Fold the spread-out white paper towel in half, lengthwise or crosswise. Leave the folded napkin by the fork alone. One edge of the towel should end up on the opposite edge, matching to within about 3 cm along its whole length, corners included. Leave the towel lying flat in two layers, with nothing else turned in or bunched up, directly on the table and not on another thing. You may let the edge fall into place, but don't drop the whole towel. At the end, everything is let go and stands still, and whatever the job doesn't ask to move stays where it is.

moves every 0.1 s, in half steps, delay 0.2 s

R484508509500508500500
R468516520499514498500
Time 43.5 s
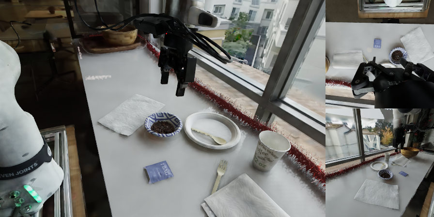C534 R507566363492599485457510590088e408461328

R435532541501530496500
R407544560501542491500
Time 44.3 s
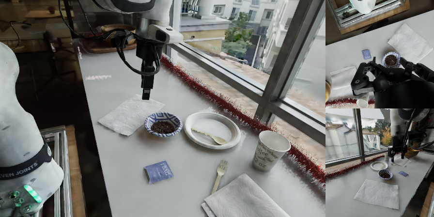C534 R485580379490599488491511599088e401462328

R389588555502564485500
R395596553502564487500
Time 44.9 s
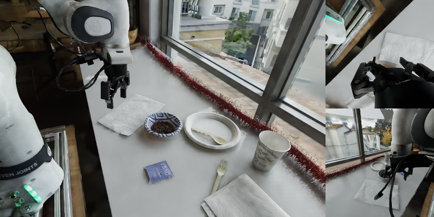C534 R460599393496600493535508593088e396462330

R484536515502520499500
R493520511502512501500
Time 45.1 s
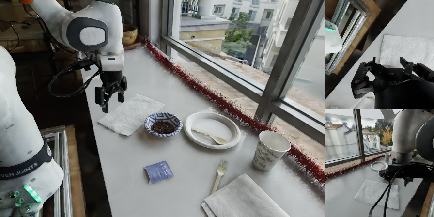C534 R456605395497600493544507590088e399462333

R500508506502508501500
R502502506502506499500
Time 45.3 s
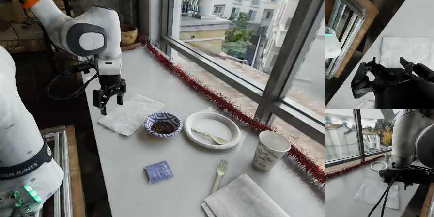C534 R455608396497600493547507588088e401462335

R504500505
R503500503
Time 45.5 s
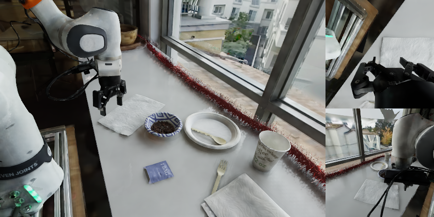C534 R454608396497600494548507587088e402462335

hold
hold
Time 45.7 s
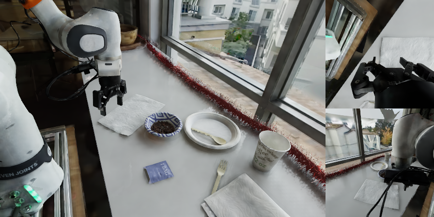C534 R455608396497600494549507587088e402462335

hold
hold
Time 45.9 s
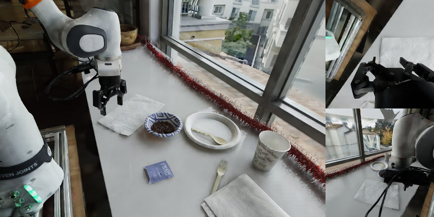C534 R455608396497600494550506587088e402462335

hold
hold
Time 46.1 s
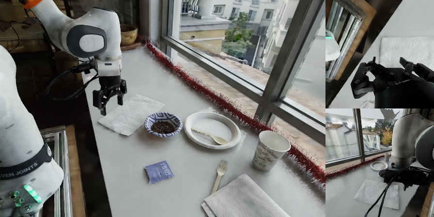C534 R455608396497600494550506586088e402462336

hold
R498516494500500500484
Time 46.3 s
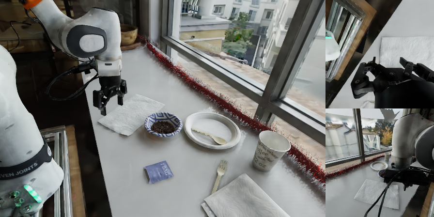C534 R455608396497600494550506586088e402462336

R496534489500500500484
R494556481498500501471
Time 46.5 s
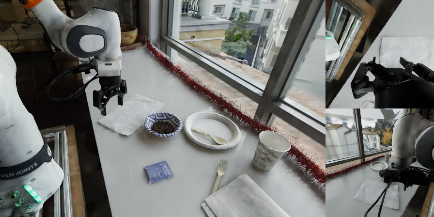C534 R455608396497600494550506586086e402462336

R492570473499500502481
R494568475499500502469
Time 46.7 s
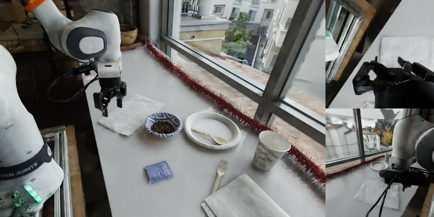C534 R455610396498600495550506586074e403462337

R495562478499498502475
R496548487499498502484
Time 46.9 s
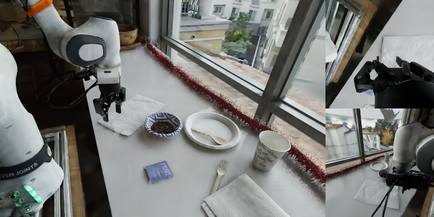C534 R454615394497600495551505586061e407461340

R496536493498498501493
R497524497
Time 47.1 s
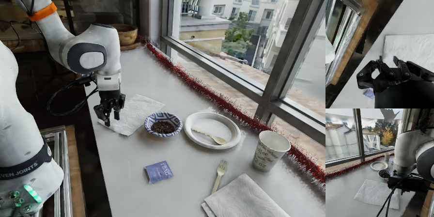C534 R454619392497600495551506586044e412462343

R498514499
R499508498
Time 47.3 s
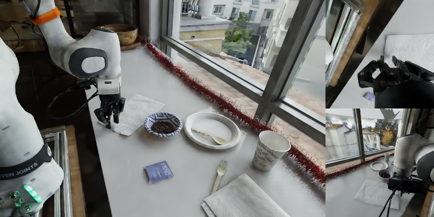C534 R454622392497600495551506586040e416462345

R501504498
hold
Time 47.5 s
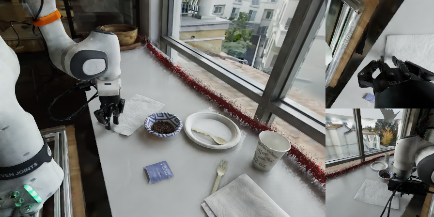C534 R454623392496600495551506586040e418462345

hold
hold
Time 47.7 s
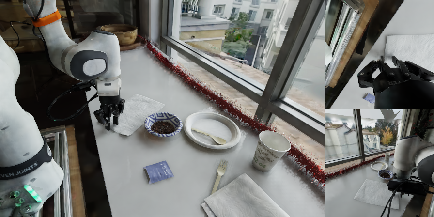C534 R454623392496600495551506586040e418462346

hold
R500502500500500500460
